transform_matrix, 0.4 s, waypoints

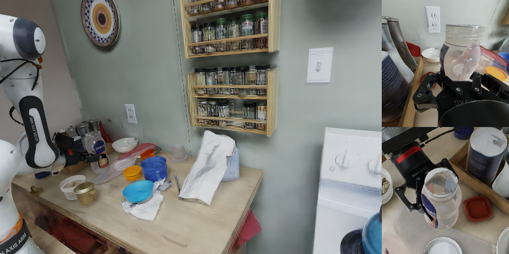R 477 241 84, 94 -19 -29, -20 -98 1, 72. Camera -97 -643 516, 80 50 -34, 50 -86 -10
matrix: 0.287 -0.196 0.938 0.477 -0.046 -0.981 -0.191 0.241 0.957 0.012 -0.291 0.084; gripper: 0.072

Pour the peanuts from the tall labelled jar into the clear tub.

matrix: 0.261 -0.172 0.950 0.479 -0.036 -0.985 -0.168 0.247 0.965 0.009 -0.264 0.082; gripper: 0.050
